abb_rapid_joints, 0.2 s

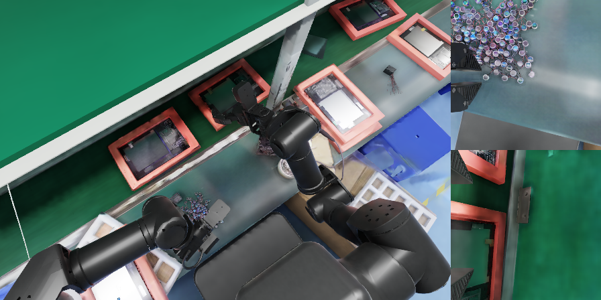R joints -15 -9 -1 -124 -11 79 4, 589 -224 137, 80 13 -58, 16 -99 0, 108. L joints -96 35 -111 -126 125 65 43, 230 82 40, 0 -1 -100, -97 -23 0, 16. Camera 207 20 924, 26 -18 -95, -56 -83 0
T_ROB_R: MoveAbsJ [-15.0,-9.1,-1.2,-124.5,-11.3,78.5,3.8], vmax, fine, tool0;
T_ROB_R: g_MoveTo 107.8;
T_ROB_L: MoveAbsJ [-95.8,34.8,-111.2,-125.7,124.8,65.3,43.0], vmax, fine, tool0;
T_ROB_L: g_MoveTo 15.8;

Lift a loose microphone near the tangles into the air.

T_ROB_L: MoveAbsJ [-95.0,34.2,-111.5,-125.2,124.2,64.9,43.1], vmax, fine, tool0;
T_ROB_L: g_MoveTo 16.1;
